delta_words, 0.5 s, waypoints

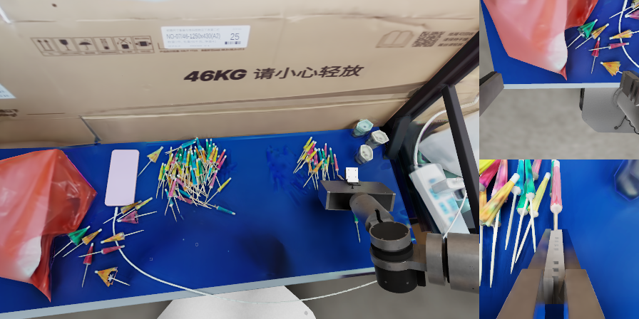R 322 724 254, 9 78 62, 100 -9 -3, 0. L -398 493 75, -1 100 2, 99 0 11, 78. Camera 772, 7 92 38, 100 -8 0

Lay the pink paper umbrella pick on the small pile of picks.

R left 1 down 7 near 1 ccw 1 close 1 L right 0
